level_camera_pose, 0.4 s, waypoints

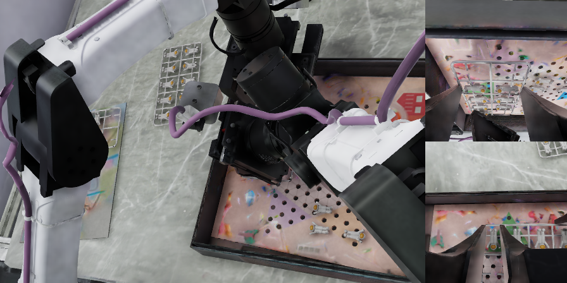R -237 660 325, -82 52 22, 26 0 97, 19. L -184 666 409, 0 100 -3, 96 0 -27, 77. Camera 718, -35 82 45, 92 39 0
R441665331418552522526500597019 L454667352500600497596500473077

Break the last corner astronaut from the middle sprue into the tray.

R441665331418553521525501597000 L454666353499600498596500473036
